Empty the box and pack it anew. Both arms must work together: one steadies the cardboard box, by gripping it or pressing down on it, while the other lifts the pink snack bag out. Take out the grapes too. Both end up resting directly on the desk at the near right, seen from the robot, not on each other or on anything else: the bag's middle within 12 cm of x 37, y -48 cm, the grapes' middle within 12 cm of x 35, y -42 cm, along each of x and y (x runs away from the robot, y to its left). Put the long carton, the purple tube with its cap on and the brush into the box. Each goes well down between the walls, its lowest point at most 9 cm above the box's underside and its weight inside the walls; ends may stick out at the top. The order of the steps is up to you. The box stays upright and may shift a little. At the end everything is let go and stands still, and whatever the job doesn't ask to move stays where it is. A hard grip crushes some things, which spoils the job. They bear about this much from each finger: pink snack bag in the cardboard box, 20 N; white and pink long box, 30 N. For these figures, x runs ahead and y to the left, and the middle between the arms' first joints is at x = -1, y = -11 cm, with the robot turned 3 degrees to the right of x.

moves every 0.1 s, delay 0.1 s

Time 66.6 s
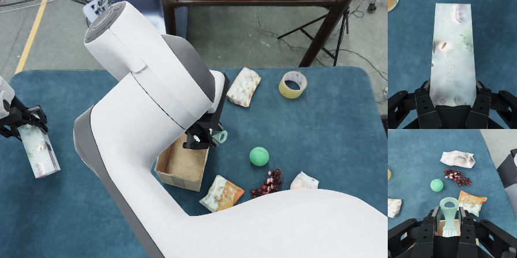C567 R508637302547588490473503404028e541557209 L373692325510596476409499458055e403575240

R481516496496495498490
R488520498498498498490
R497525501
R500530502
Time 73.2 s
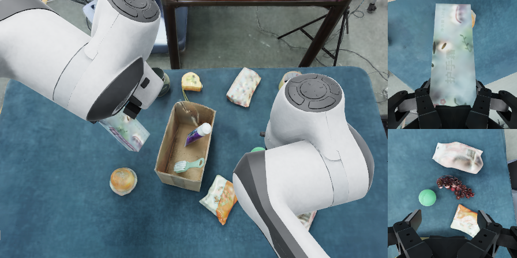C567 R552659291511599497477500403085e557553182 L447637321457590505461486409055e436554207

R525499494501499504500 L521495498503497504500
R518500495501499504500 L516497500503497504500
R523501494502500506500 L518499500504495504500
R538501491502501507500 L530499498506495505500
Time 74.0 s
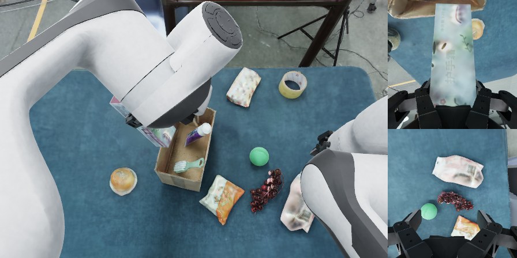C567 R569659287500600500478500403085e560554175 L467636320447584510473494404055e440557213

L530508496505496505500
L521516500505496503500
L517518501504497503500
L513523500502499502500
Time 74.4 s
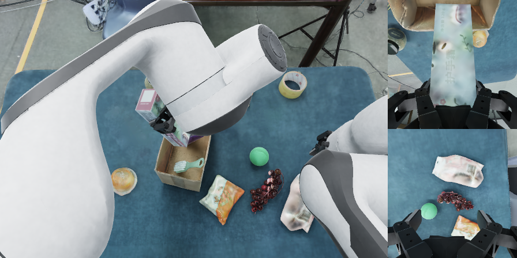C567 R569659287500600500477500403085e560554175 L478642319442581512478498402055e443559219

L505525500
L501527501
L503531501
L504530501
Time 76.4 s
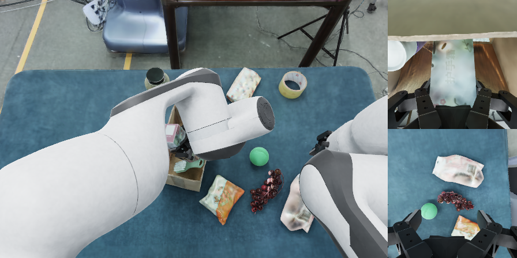C567 R569659287500600500477500403085e560553175 L484685317441580512478498402055e449571238

L500503502501500500512
L500500502501500500512
L500499501501500500509
hold
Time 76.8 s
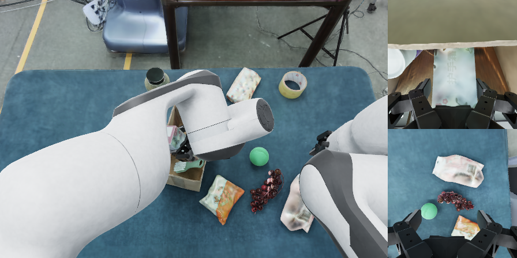C567 R569659287500600500477500403085e560553175 L484686318441580512478499402067e449571238

hold
hold
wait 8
L506488499
L512476497
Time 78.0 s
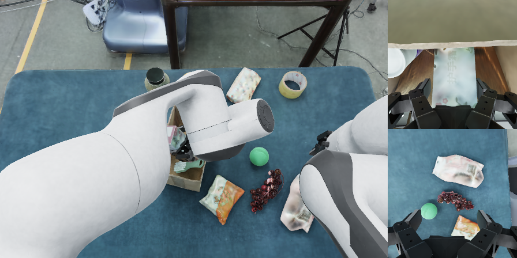C567 R569659287500600500477500403085e560553175 L484685318441580513478500402067e449570237

L516466496
L516467495
L512468496
L509464497
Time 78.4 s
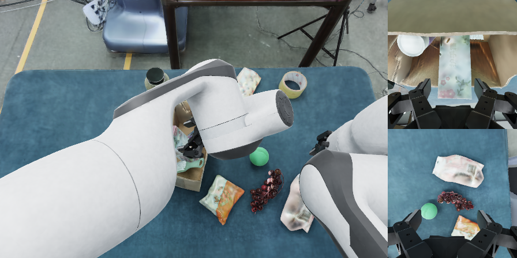C567 R569659287500600500477500403085e560553175 L491669317441580513478500402067e449566231

L501461496498500496500
L495463494497500493500
L485470491496500488518
L482474490495500484518
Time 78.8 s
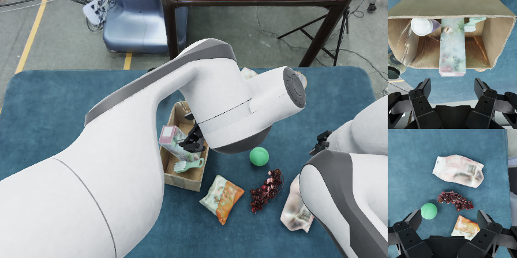C567 R569659287500600500477500403085e560553175 L489656315449585511478500402071e446561223

L481474488495500482515
L481473489495500483505
L491485493497501490500
L499498497498501497500
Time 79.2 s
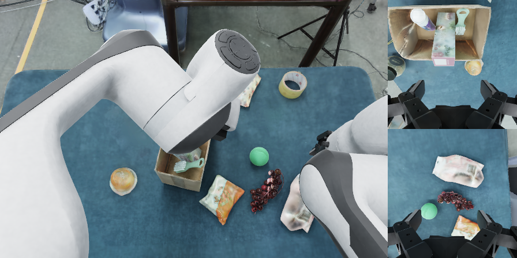C567 R569659287500600500477500403085e560553175 L482645311469595507478500402085e440556209

L505506499
L503502501
L500497502
hold
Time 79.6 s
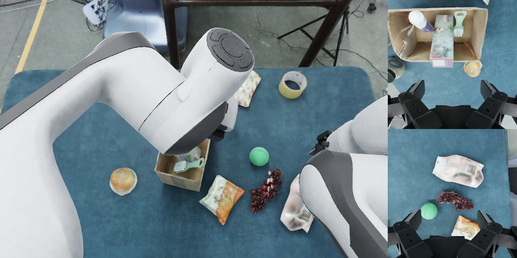C567 R569659287500600500477500403085e560553175 L483646311469595506478499402085e440555208

hold
hold
hold
hold
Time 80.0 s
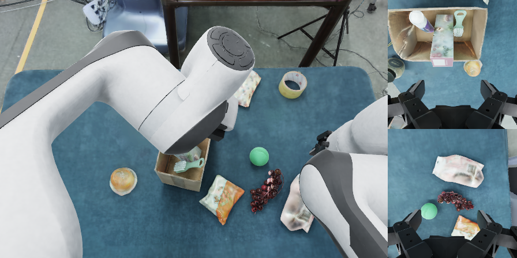C567 R569659287500600500477500403085e560553175 L483646311468595506478499402085e440555208

hold
hold
hold
hold
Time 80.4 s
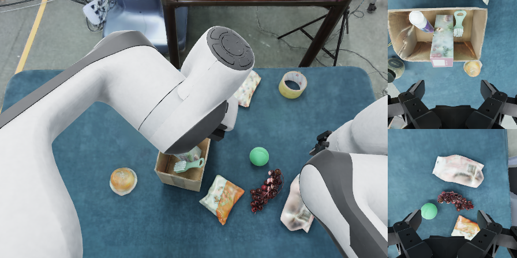C567 R569659287500600500477500403085e560553175 L483646311469595506478499402085e440555208

hold
hold
hold
hold
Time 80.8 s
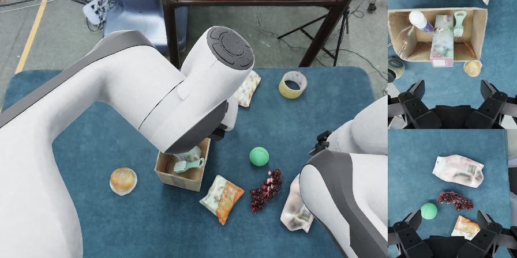C567 R569659287500600500477500403085e560553175 L483646311469595506478499402085e440555208

hold
hold
hold
hold
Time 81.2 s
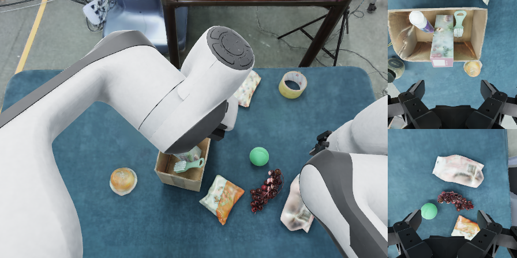C567 R569659287500600500477500403085e560553175 L483646311469595506478499402085e440555208

done
